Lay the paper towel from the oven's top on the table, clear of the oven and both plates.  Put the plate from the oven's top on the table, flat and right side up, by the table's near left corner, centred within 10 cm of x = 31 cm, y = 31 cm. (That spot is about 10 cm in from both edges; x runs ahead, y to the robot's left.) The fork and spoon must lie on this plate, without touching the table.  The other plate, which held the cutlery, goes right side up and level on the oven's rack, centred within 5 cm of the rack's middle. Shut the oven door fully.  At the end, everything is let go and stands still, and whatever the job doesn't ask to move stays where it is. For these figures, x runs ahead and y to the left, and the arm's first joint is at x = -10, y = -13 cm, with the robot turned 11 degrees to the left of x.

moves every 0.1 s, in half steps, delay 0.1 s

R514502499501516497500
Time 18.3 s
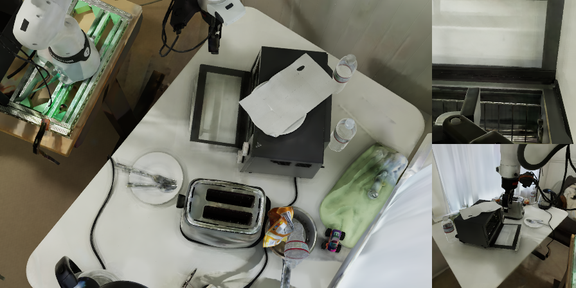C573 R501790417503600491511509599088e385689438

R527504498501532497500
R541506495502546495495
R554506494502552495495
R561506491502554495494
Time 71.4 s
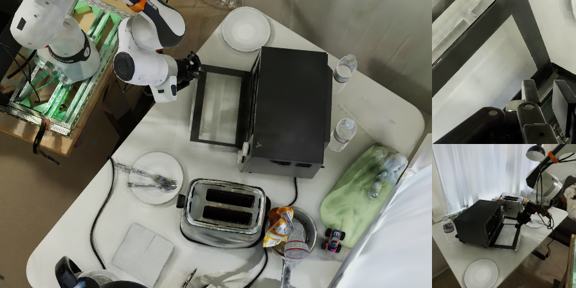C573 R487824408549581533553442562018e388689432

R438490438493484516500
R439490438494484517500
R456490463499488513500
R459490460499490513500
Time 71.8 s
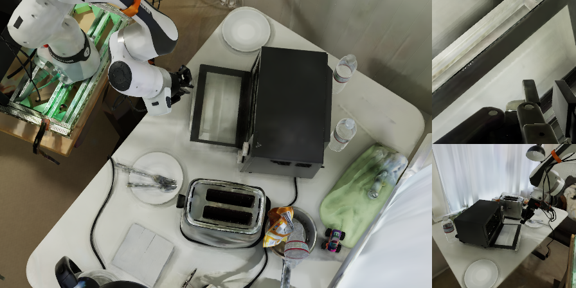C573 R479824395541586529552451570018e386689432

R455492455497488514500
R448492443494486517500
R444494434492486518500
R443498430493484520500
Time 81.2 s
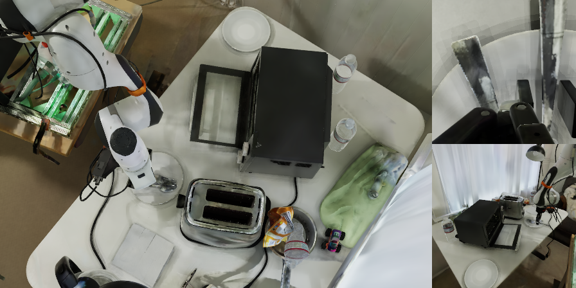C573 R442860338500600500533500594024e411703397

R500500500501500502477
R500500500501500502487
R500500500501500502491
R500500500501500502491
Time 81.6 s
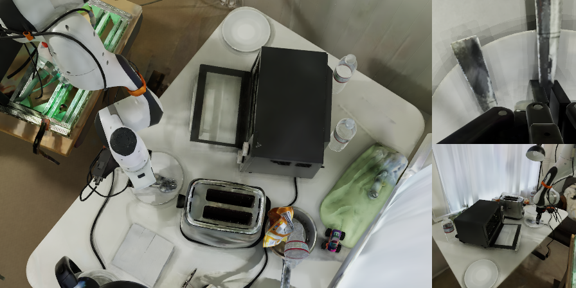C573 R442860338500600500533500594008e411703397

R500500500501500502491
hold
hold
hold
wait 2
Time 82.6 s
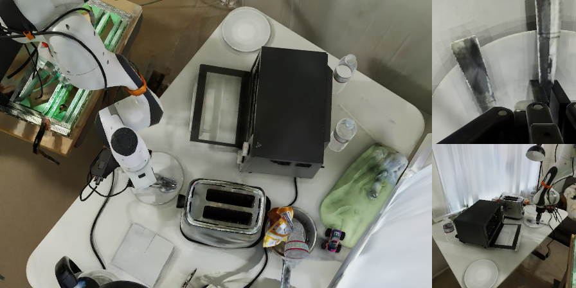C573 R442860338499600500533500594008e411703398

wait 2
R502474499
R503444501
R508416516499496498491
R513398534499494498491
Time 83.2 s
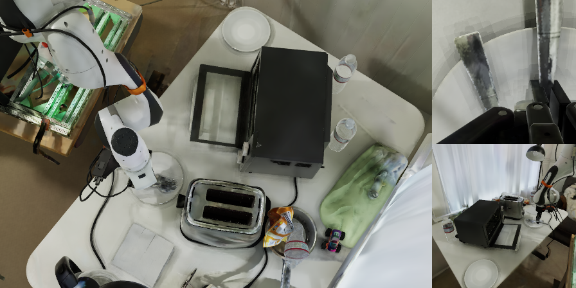C573 R442858337499600500533500595008e410702400

R523390566499488498491
R529390596499484498491
R533396618499480498491
R537404629499480496491
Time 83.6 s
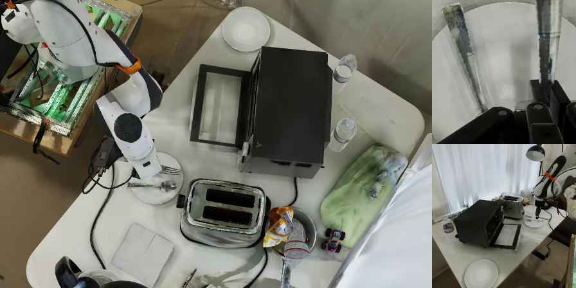C573 R447843343498600500527500596008e402695410

R538424625499480496491
R536444615499482496491
R531460602499484498491
R532476595499486498491
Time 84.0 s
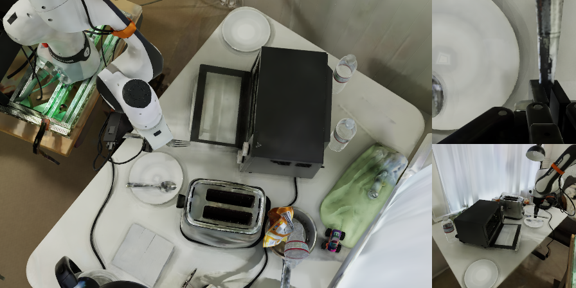C573 R454832360499600500517500598008e393690423

R536486593499486498491
R541494594499484498491
R543498595499484498491
R545502594499486498491
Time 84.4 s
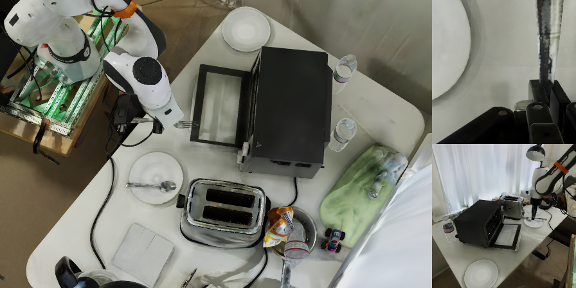C573 R460830373499600500510500600008e390689429

R547502593499486498491
R534502571501490497491
R534502571501490497491
R537504574501490497491
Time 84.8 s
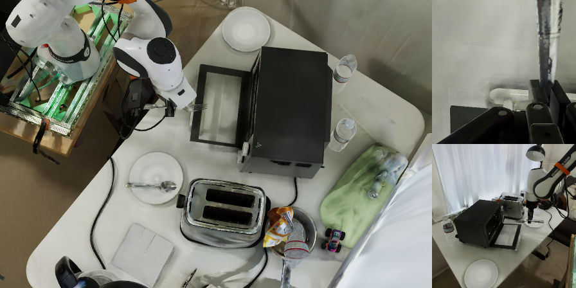C573 R467830384498600499502501600008e391689431

R543504584501490497491
R536504570503492497491
R539506573503492497491
R542508574503490497491
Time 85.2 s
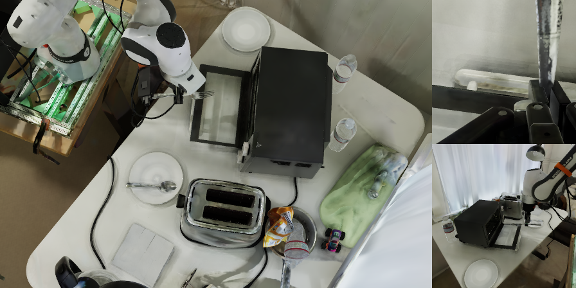C573 R472830394498600499497501600008e391689432

R550508584503488497491
R544508569503492497491
R549510571503492497491
R552512572504492499491
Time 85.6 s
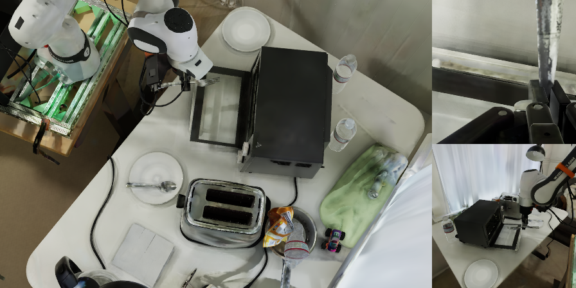C573 R477830404499600498491502600008e392689434

R560514582506488498491
R549514567506492498491
R551514570506490498491
R553516576504490499491
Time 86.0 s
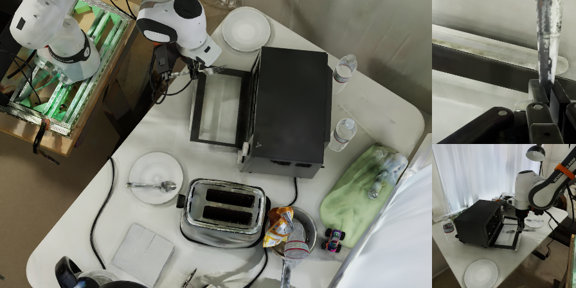C573 R483830413499600498485502599008e395690434

R559516586504488499491
R551514570504492499491
R551518570504490499491
R553520570504488499491
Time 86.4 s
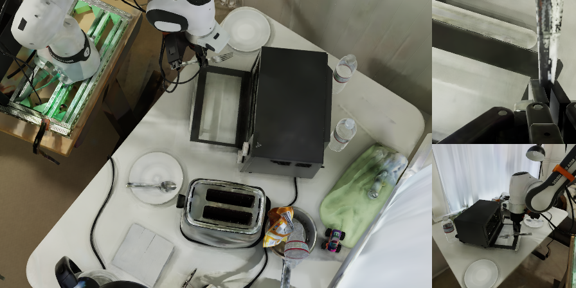C573 R489831424499600499481501598008e399690434

R559522580502486499491
R549520565502490499491
R551522570502490499491
R552524574504488499491
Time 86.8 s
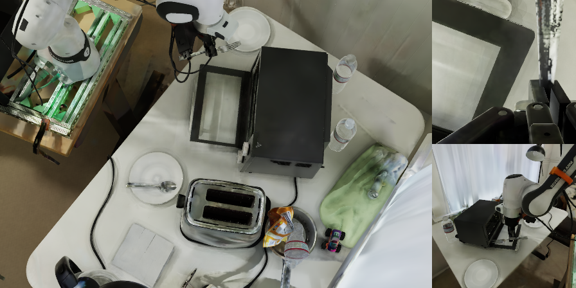C573 R495832433500600498475501597008e405692434

R558526585504486499491
R548524569504490500491
R549526571504490500491
R550530575504488500491
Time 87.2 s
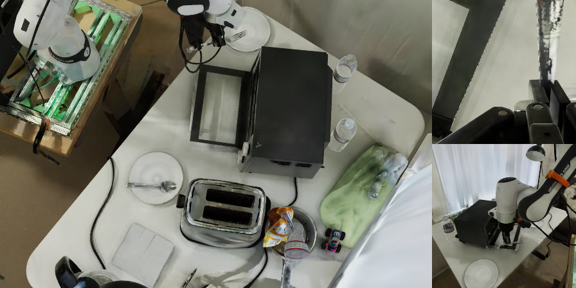C573 R501834442500600498470502595008e411694433

R557532585503486501491
R545528571503490501491
R546530574504490500491
R549532577505488502491
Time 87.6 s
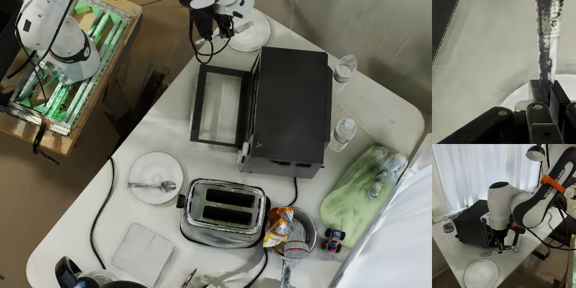C573 R507837451500600498464502593008e418696433

R555534586503486501491
R545528571503490503491
R542544570503492503491
R542556565503492503491
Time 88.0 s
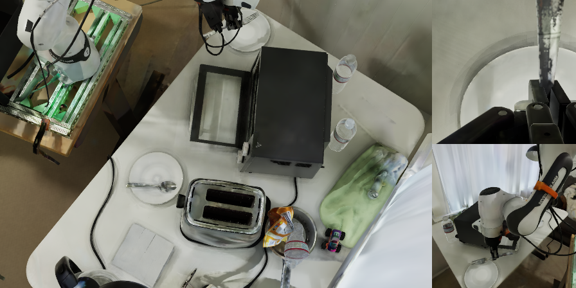C573 R512840461501600498459502591008e425700434

R537556556503494501491
R533566547504496500491
R526568535
R525566527
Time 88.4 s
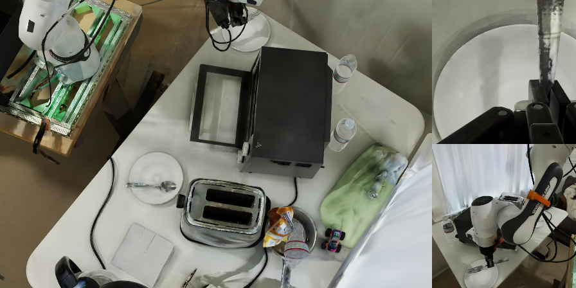C573 R516846467499600498457502590008e433705434

R525560525
R522546524
R518538523
R514532520
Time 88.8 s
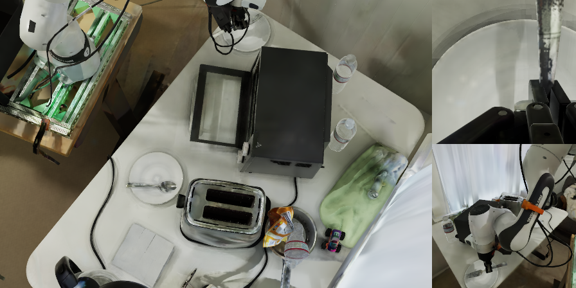C573 R517853468499600498457501590008e438709435

R514530518
R513530516
R511532517
R511532517
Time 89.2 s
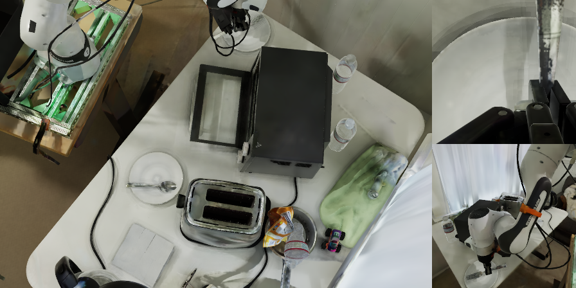C573 R518856468499600498457501590008e440711435

R511526517
R511520517
R511514517
R511512517
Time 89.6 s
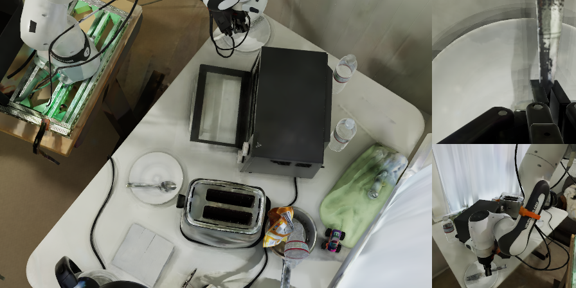C573 R518858468499600498457501590008e442713435

R508510514
R504508509
R502504506
hold
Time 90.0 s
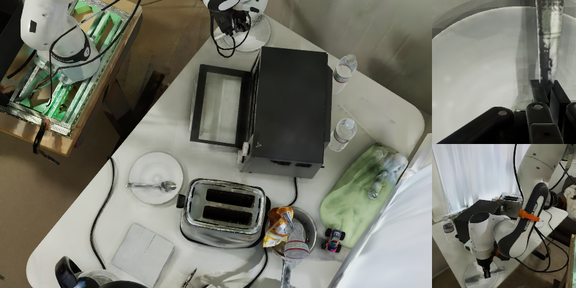C573 R519860470500600500456500590008e443714435

hold
hold
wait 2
R497498499499500503516
R497498499501500502516
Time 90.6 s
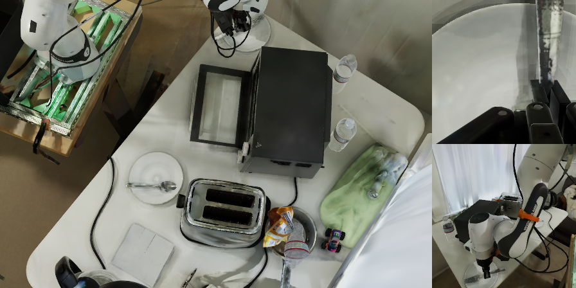C573 R520860471500600500457500590009e443714435

R497498499499500503516
R497498499499500503507
hold
R496500500
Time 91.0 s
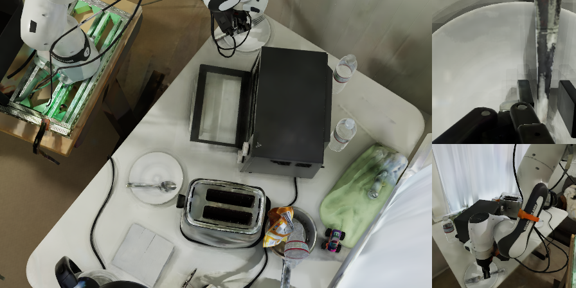C573 R520860471500600500457500590025e443714435

R496500500
hold
hold
hold
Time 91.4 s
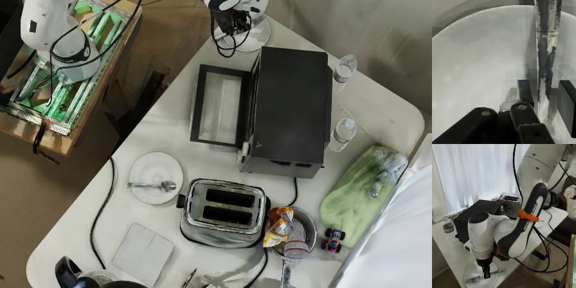C573 R519860470500600499457500590025e443714435

hold
R497470499
R496442495
R479420467502502499500
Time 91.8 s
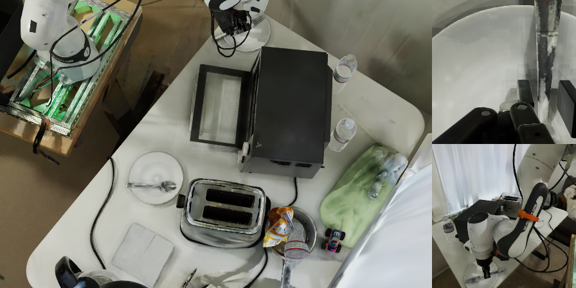C573 R520859470499600499457500590025e442713435

R462408440502504499500
R444416417502506499500
R431430405
R425442407500504500500
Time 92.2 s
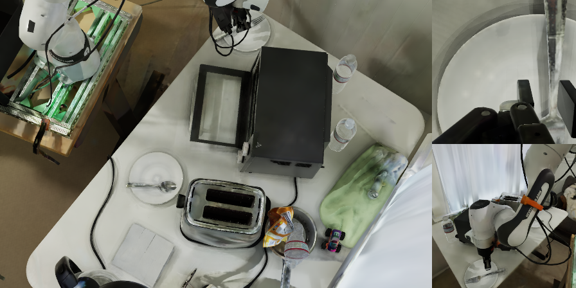C573 R518848464500600500461500592025e435707434

R435458433
R437460437502504499500
R438462434
R436460424502504499500
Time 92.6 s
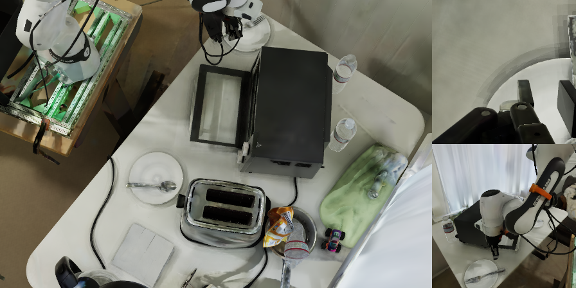C573 R511843453499600500464500593025e426701431

R447466435
R444468432499504498500
R441470431
R435470420499504498500
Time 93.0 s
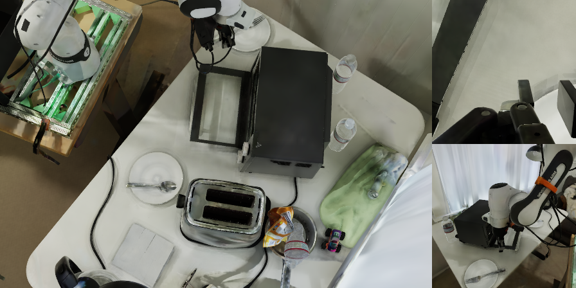C573 R506838444499600500467500594025e418697431

R446474433
R444476427499504498500
R443480424499504498500
R436480413499506498500
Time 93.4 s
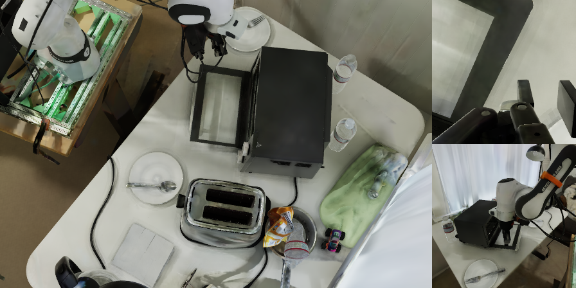C573 R500835434499600500470499595025e411694431

R446484427
R445486425499504498500
R444488423499504496500
R439490414499504498500
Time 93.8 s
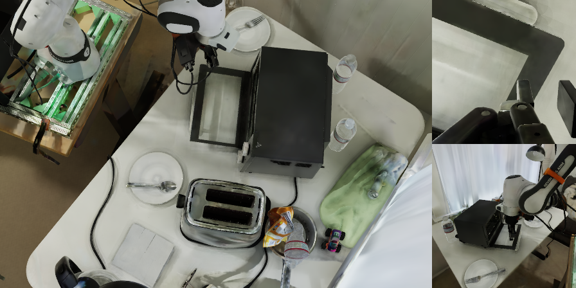C573 R494834424498600500474499597025e406692431

R448492428
R448492426499504496500
R445492425
R441492414500504496500
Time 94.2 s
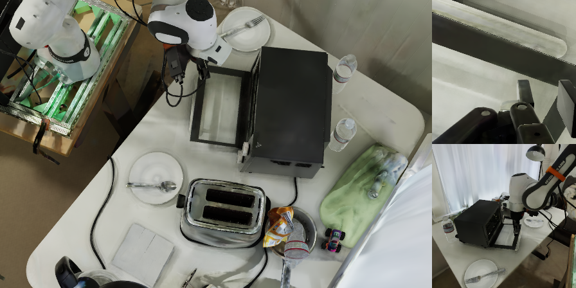C573 R488833414498600500477499597025e402691431

R451492429
R450492425500504496500
R448492426499504496500
R442492417499506496500
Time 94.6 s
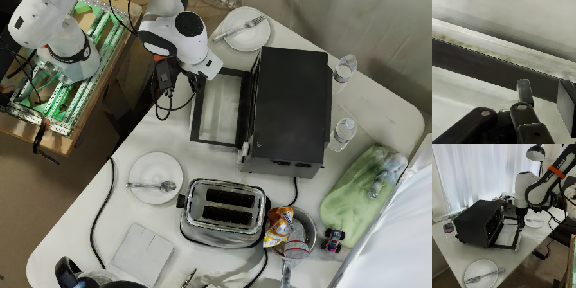C573 R482832403498600501480499598025e398690430

R450494431
R448494428499504496500
R448494426499504496500
R442492417499504496500
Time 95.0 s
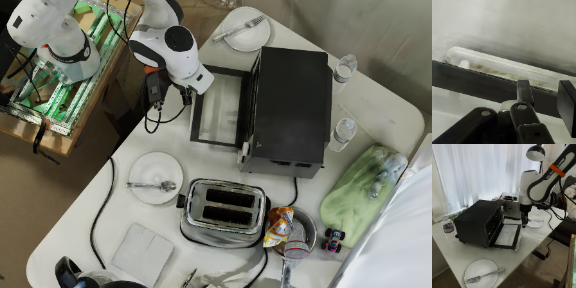C573 R476832393498600501484499599025e396690430

R450494431
R449494430497504497500
R448494426497504499500
R442494417497504499500
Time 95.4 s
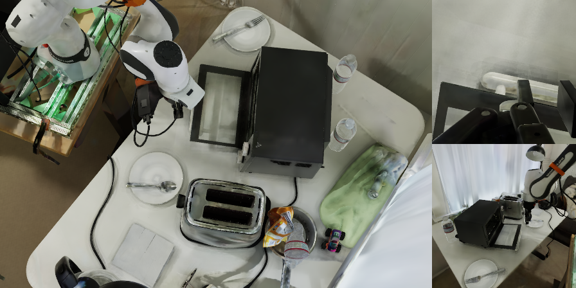C573 R470831382499600501488499599025e394690428

R451494429
R451496424497502499500
R456494419497502499500
R453496407497502499500
